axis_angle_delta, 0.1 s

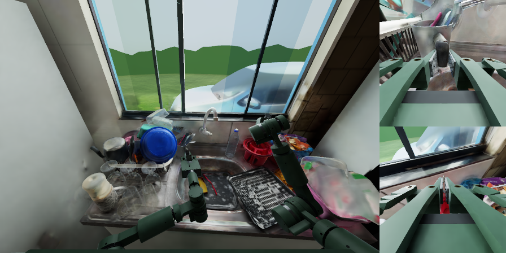R 745 -444 247, 80 -34 -50, -41 -91 -3, 4. L 668 16 69, 93 11 -34, 12 -99 0, 23. Base. Camera 104 0 631, 85 0 -53, 0 -100 0

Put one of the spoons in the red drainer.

right position: -0.2 0.0 -1.1; gripper: 0.1
left position: 0.0 0.0 0.0; rotation: 0.61 0.34 -0.71 0.1; gripper: 1.9
base: 0.0 0.0 0.0
